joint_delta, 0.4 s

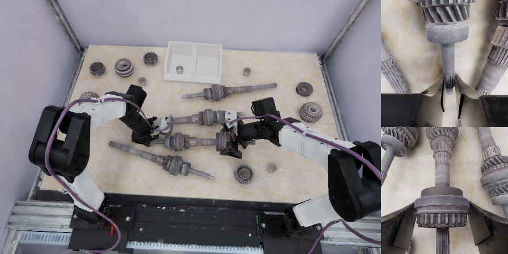R joints 20 89 45 -15 -49 -53, 266 -87 73, 4 84 -55, 100 -5 1, 84. L joints -15 102 60 -46 28 77, 277 186 18, -11 -46 -88, -99 5 9, 17. Camera -81 16 840, 46 2 -89, 4 -100 0

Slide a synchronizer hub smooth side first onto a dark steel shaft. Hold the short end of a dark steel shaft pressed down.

R593557515692572621481 L499516495518499503483
